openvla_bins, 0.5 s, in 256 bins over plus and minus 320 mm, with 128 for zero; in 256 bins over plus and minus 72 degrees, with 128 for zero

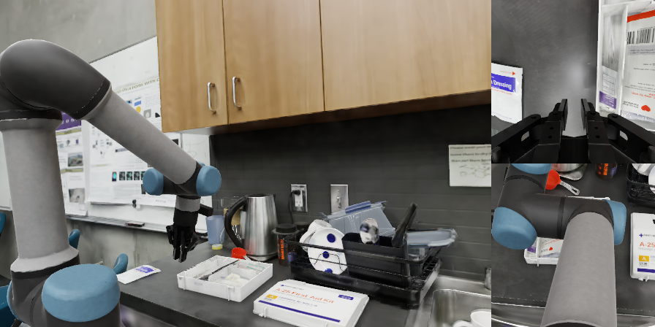R -209 290 963, -17 98 13, 84 22 -50, 18. Camera 379, -5 -100 -1

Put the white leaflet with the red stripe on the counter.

166 120 107 151 127 169 54
